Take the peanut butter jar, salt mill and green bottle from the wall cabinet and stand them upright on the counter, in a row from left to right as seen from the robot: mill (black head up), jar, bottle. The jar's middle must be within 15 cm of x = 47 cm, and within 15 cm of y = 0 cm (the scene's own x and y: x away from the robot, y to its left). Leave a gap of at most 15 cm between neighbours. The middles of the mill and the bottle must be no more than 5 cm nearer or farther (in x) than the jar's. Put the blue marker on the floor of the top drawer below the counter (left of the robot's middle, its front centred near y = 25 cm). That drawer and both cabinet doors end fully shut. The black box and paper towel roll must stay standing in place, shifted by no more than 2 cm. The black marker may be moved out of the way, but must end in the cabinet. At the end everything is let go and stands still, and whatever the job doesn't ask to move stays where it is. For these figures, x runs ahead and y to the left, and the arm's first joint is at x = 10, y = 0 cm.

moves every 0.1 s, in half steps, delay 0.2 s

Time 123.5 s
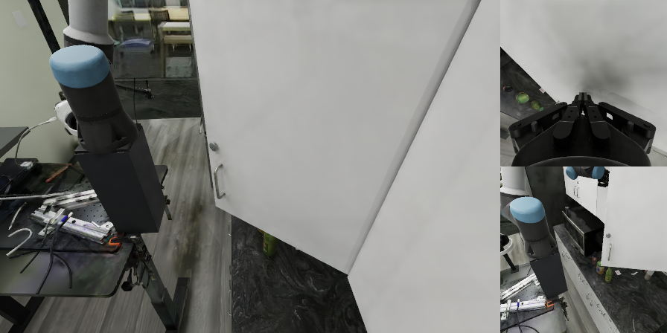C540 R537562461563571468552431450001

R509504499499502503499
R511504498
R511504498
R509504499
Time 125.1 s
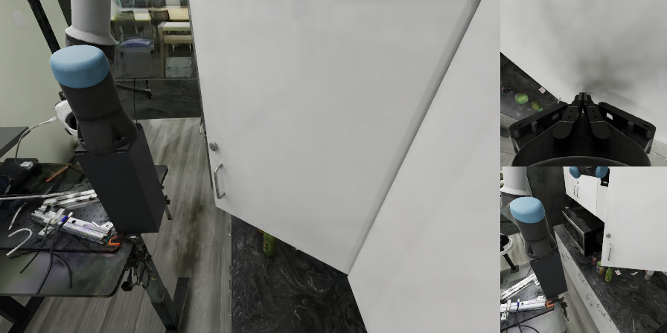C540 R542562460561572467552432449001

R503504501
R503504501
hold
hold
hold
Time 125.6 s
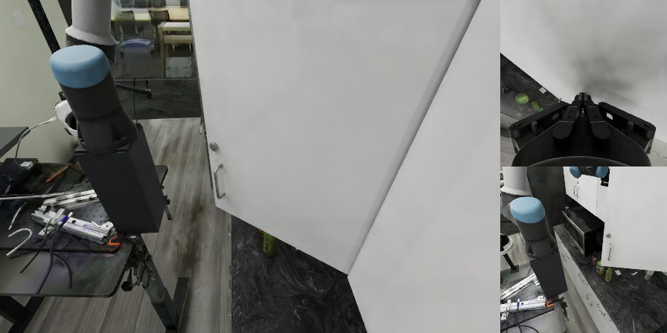C540 R543563460561572467552432448001

R503502501
R504500500
R506500501
R504500500
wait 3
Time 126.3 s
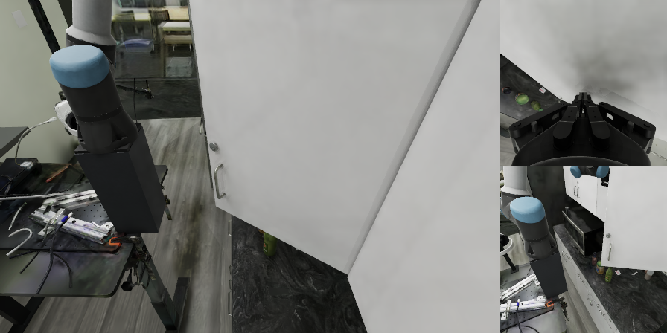C540 R543563460561572467552432448001

hold
R494498487500504500499
R477498448502516503499
R449498393506532510499
R411498339511550514499
R370502305512564516499
R327510292513578518499
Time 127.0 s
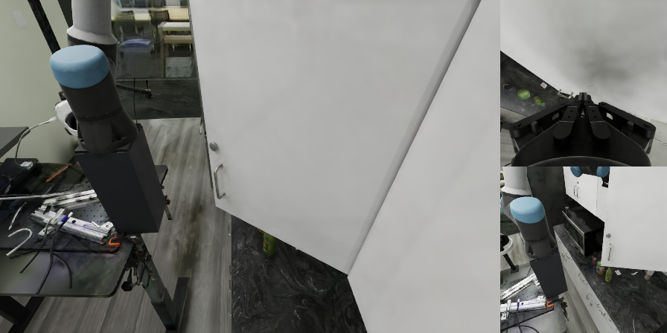C540 R538563448553575461548436440001

R290522297513586518499
R257532317513592518499
R238544350511594517499
R232554390506594517499
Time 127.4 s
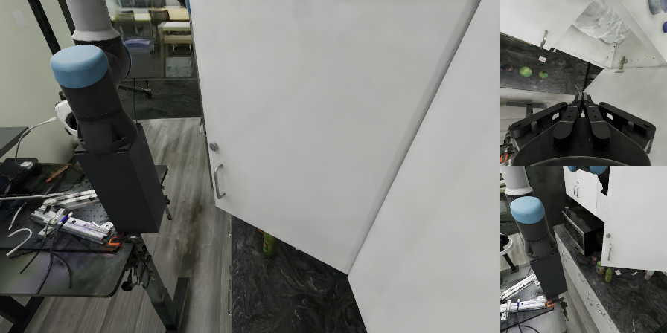C540 R507566412522583450520446419001

R243560430503588517499
R269560463502580515499
R308554488501568513499
R355546502499552510499
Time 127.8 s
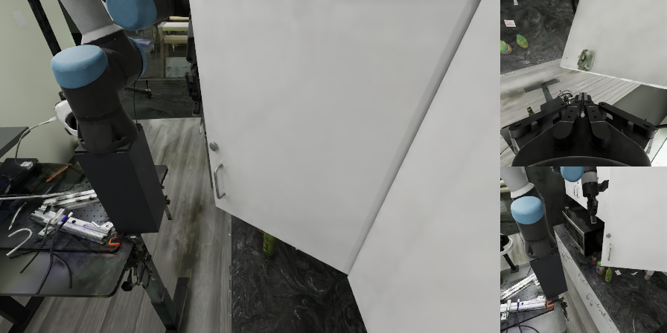C540 R460576393484586451478449417001

R409530505500532507499
R458514505499514503499
R488504503
R497502502
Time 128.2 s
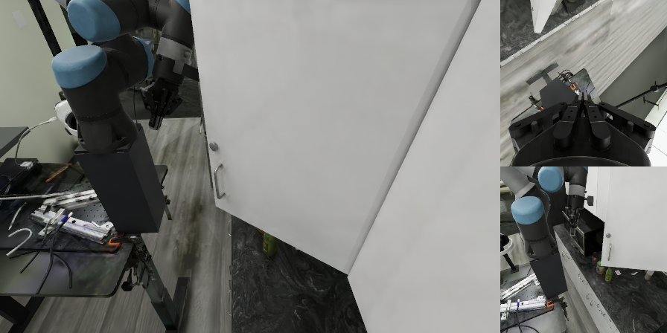C540 R436583392465584459457447427001

R496502500
R497502499
R496502498502504499499
R492504495505516497499
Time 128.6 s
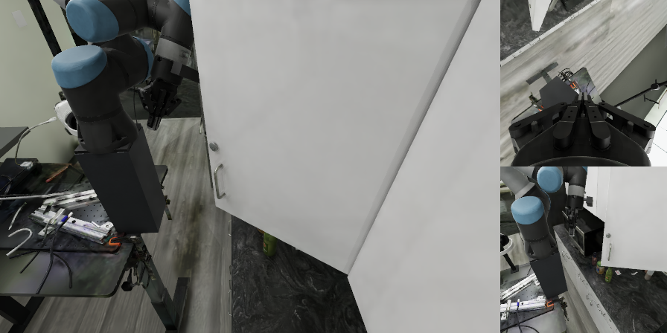C540 R436583393465584460457447427001

R487508494507532493499
R481512493510550489499
R479512492513564487499
R480512491514574484499
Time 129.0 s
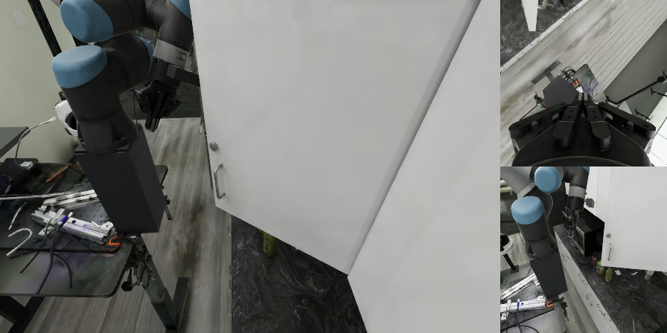C540 R434584392462586467446450432001

R484512493514578482499
R490510492512580481499
R495508492512578481499
R501506490510574482499
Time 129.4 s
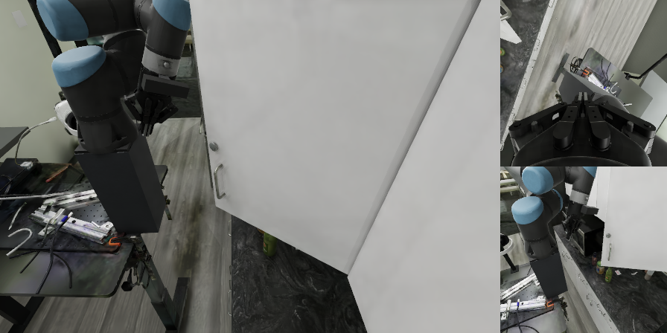C540 R431586390462592492417462459001

R505504490507564484499
R505502492504550488499
R503502493502530492499
R501502497501512494499
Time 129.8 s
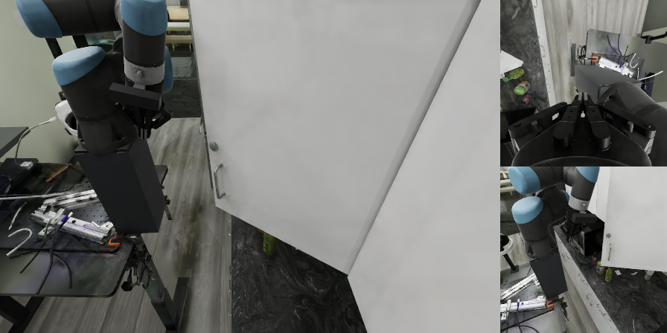C540 R431587389472595511404472494001

hold
hold
hold
hold
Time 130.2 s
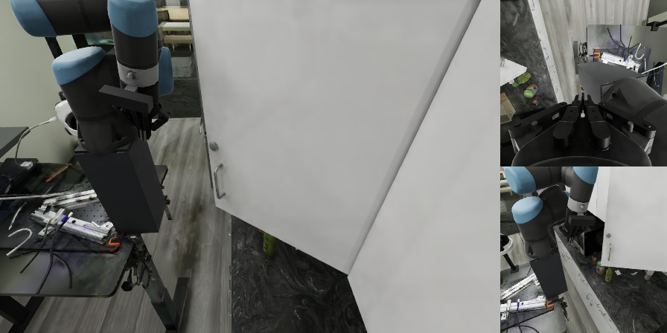C540 R431587388477596515403476506001

R511498495501502497499
R538494478500502488499
R579488453498504475499
R621482426497504462499
R658478405498504452499
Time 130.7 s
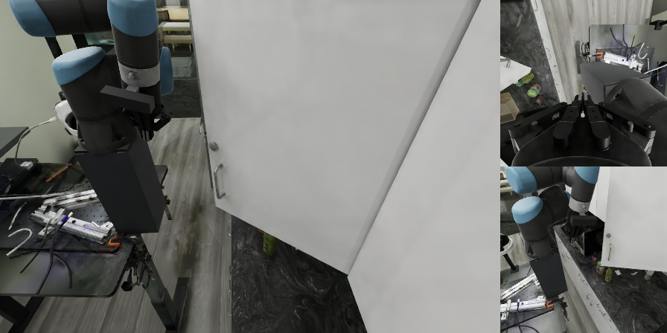C540 R433587387479597515403478507001

R682474391496500446499
R696474384498498440499
R699474384497498438499
R693478390499496439499
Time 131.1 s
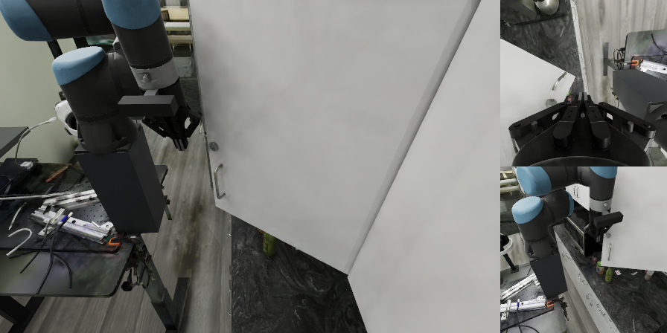C540 R458584372507599514401505509001

R674482405498494444499
R645486423499492453499
R610490445498494463499
R568494465500496477499
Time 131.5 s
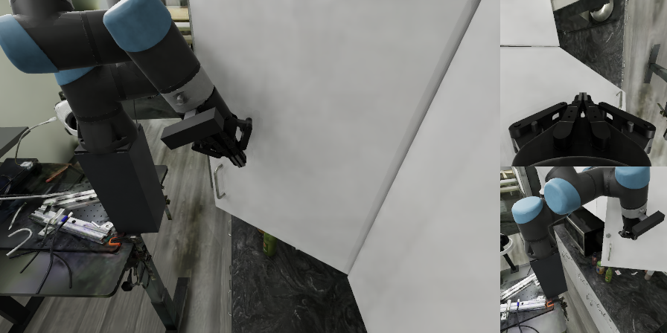C540 R496580351546588514411545507001

R532498483500498488499
R510500494
R502500496
R502500496
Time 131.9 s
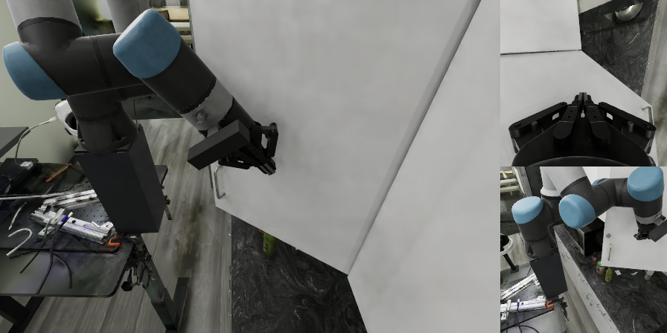C540 R507579345557581515418557505001

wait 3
R506498506
R510498512
R512500519
R510502520
R512502523
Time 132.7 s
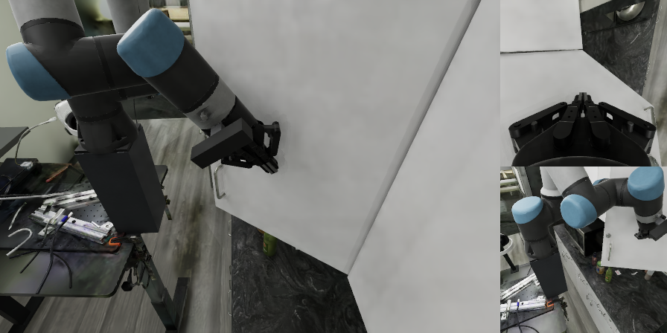C540 R509578346557581515418557504001

R514502526
R515502528
R515504531501498502499
R516504533
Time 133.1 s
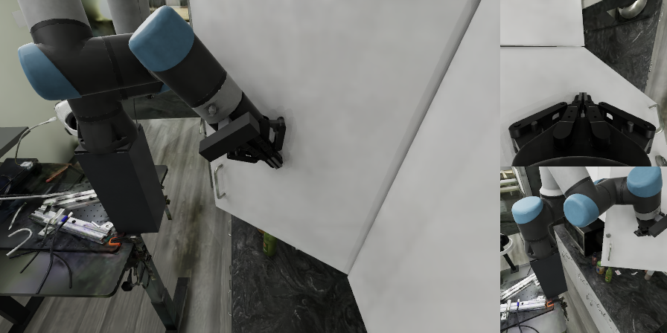C540 R511578350557581514418557504001

R516504533
R516504530503500501499
R514504526
R514504526
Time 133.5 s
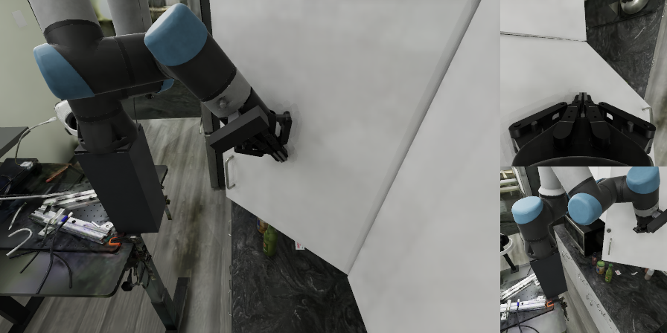C540 R514578355557581515418557504001

R517502527
R520502528501500502499
R519502526
R520502525504500502499
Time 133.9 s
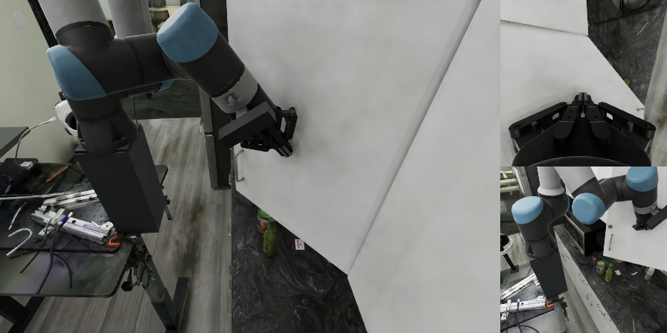C540 R517578360557581516418557504001

R520502525
R523502526
R522500524500498500499
R524500523
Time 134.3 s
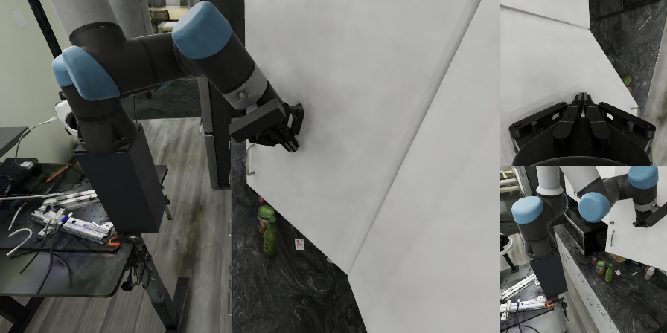C540 R521579364556581517417556505001

R524500523503498501499
R525502525
R520500521
R518500522502498499499
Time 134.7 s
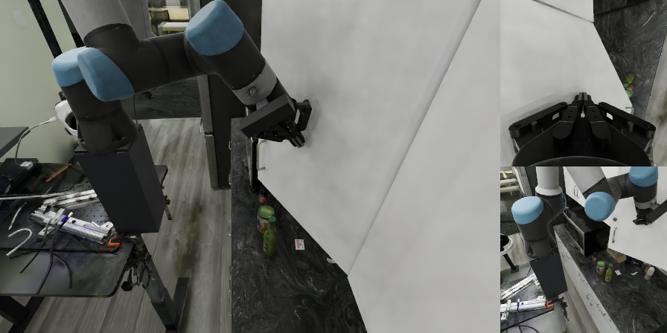C540 R525578368556581519417556505001

R518500522
R523500526502496499499
R523500526
R523500526502496499499
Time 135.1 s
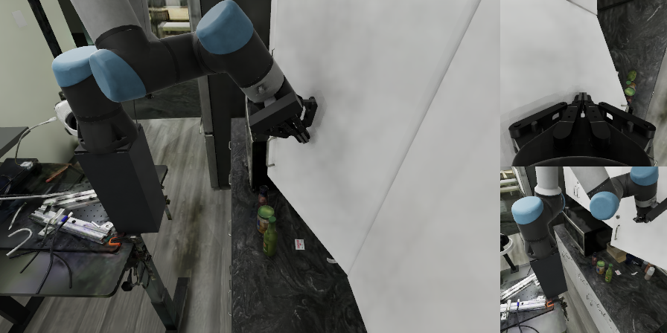C540 R529578372556580520418556505001

R521500527
R519500523502496499499
R521498522
R523500521502496499499
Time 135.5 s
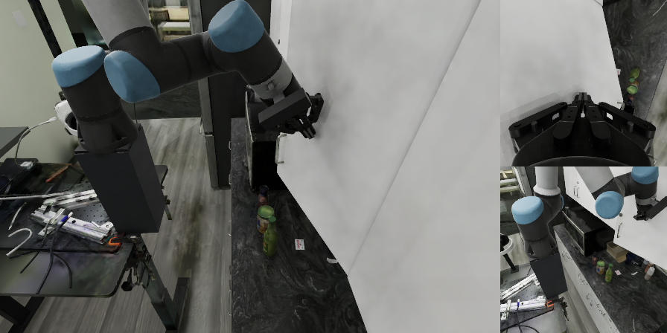C540 R533578377556580522418557503001

R524498523
R521500522502496499499
R514500515
R515500512
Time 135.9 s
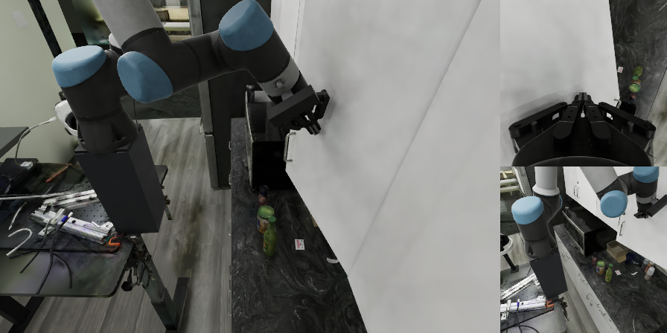C540 R537578381556579524418557502001

R515500512502498499499
R518498514
R515500512
R516500511503498501499
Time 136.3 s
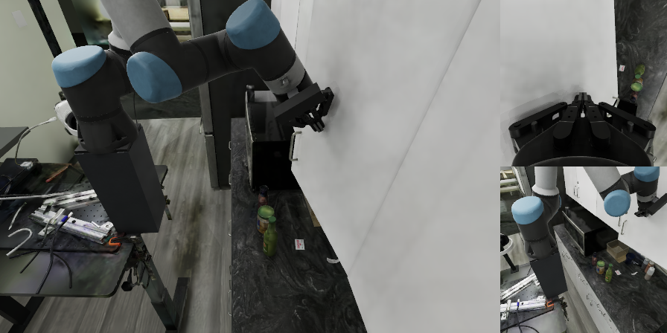C540 R539578383556579525418558502001

R514500510
R514500510
R511500510
R510502508
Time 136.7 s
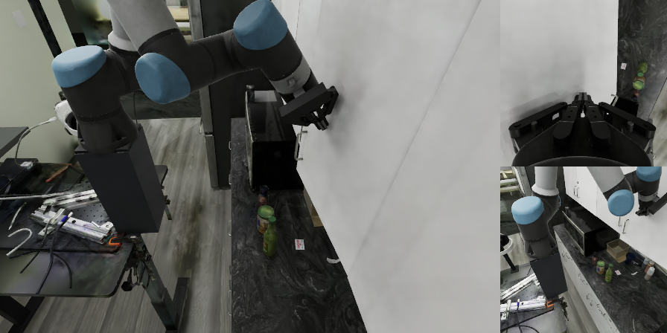C540 R542578385556578527418558501001

R509500506500498500499
R508500505
R508500505
R506502506
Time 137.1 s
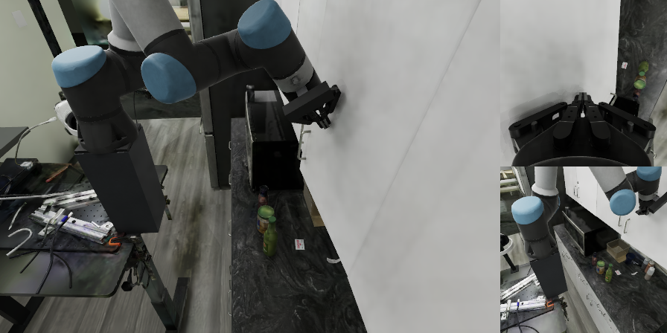C540 R544578387556578527418558501001

R506500506
R505500504
R505500504502498499499
R505502504
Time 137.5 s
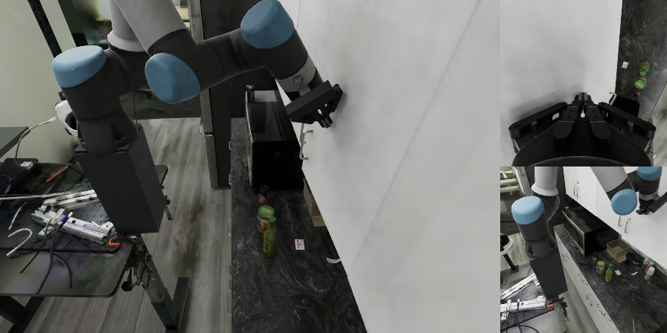C540 R545578387556578528418558501001

R505500504
R504500502
R504500502
R505502504
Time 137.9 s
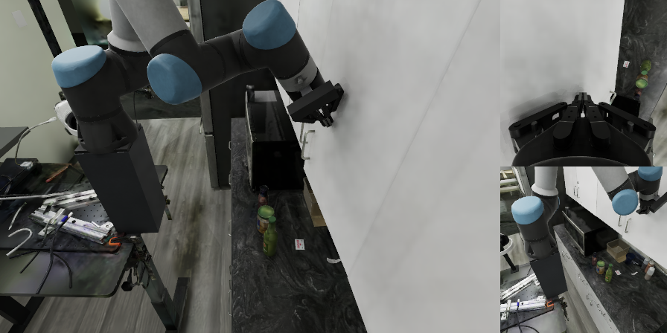C540 R545578388556578529419558501001

R507502503
R507500503
R506500501
R502500503
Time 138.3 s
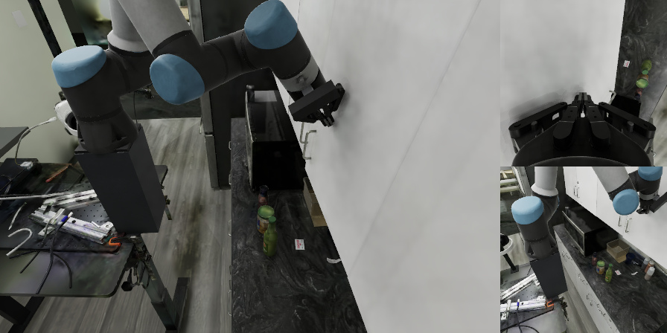C540 R546578389556578529419558501001

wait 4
R503500501
R504500500
R507500500
R504500500
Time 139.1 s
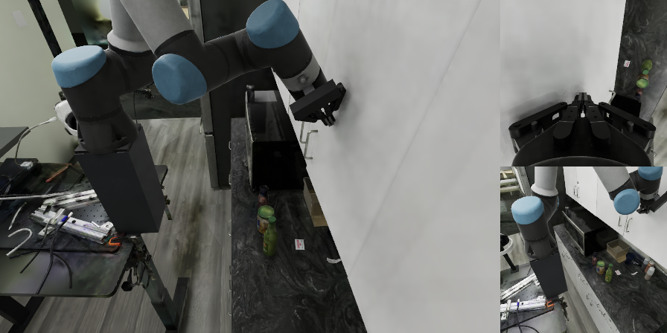C540 R547578389556578529419558501001

hold
hold
hold
hold
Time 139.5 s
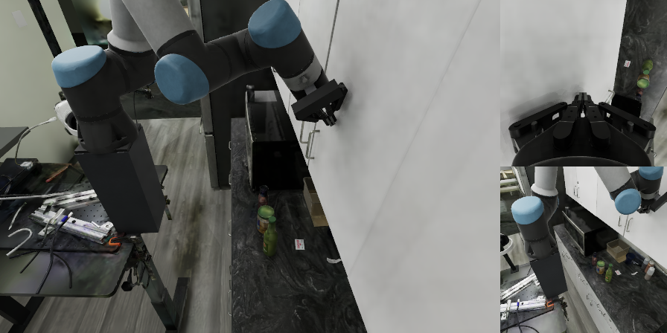C540 R548578389556578529419558500001

R489496497
R479490497
R472486496
R473482495500498500514
R473482495500498500509
R475476497500500500540
R474476500500500500540
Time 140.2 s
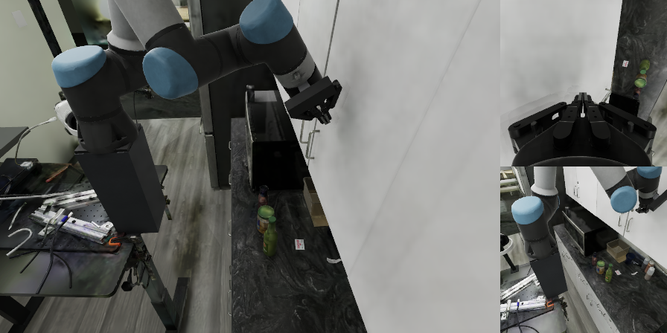C540 R544576388556578529419558500002

R476472499502500499540
R475474497502500499540
R475472497500500500538
R475474497500500500525
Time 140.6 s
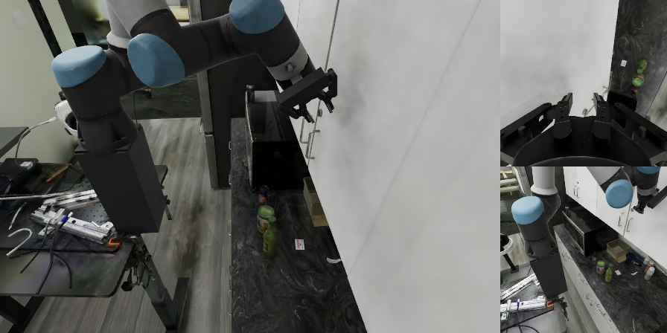C540 R539571388556578529419558500045

R475474497500500500512
R477478498
R481482500500500500509
R486486500500500500509
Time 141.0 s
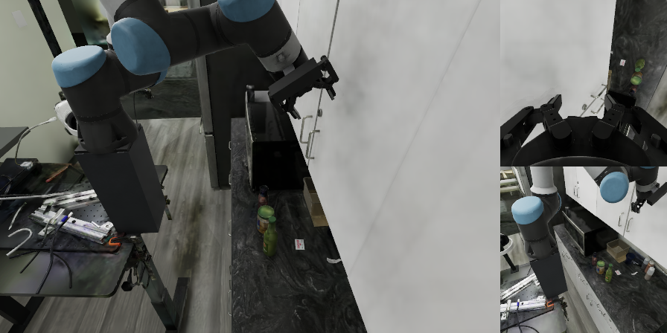C540 R535567387556578529419558500077

R491492501500500500507
R494496502
hold
hold
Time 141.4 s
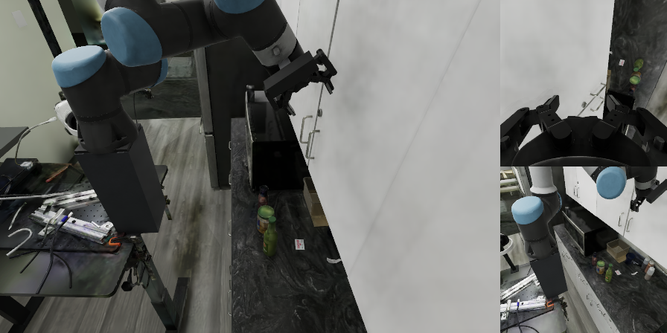C540 R534565387556578529419558500085

hold
hold
hold
hold
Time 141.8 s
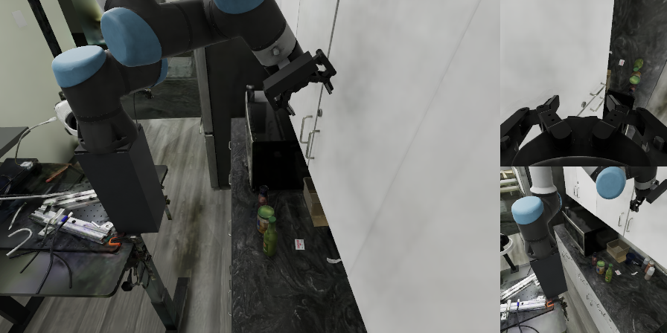C540 R533565387556578529419558500085

hold
hold
hold
hold
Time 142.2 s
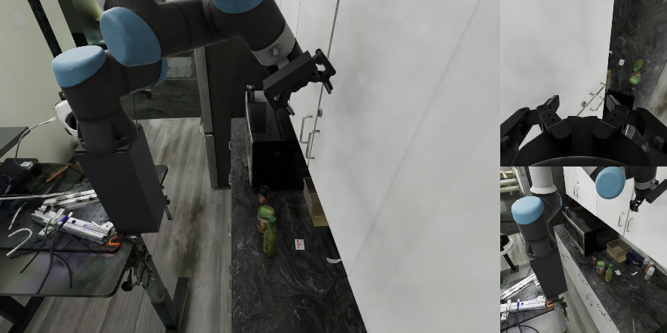C540 R533565387556578529419558500085

hold
hold
hold
hold
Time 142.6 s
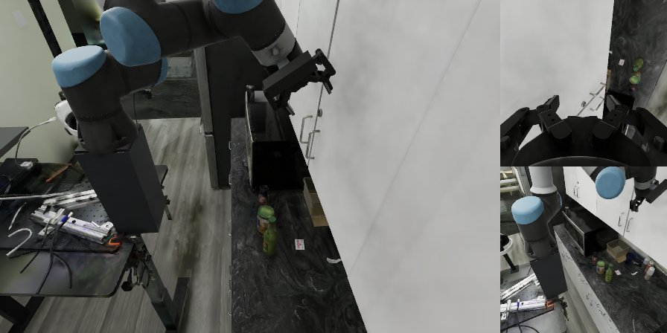C540 R533565387556578529419558500085

done
